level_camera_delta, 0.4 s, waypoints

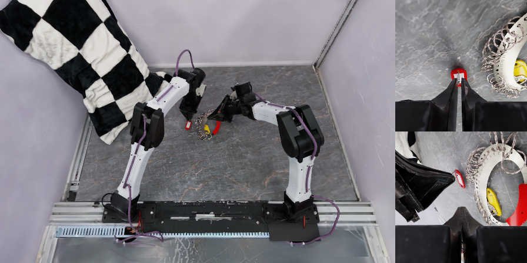R 29 889 564, -75 59 31, 53 81 -25, 0. L -65 921 578, 4 100 9, 93 -1 -36, 3. Camera 956, -3 88 48, 100 3 0

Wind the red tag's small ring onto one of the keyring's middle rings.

R500500500500500500500 L499503501499500501497
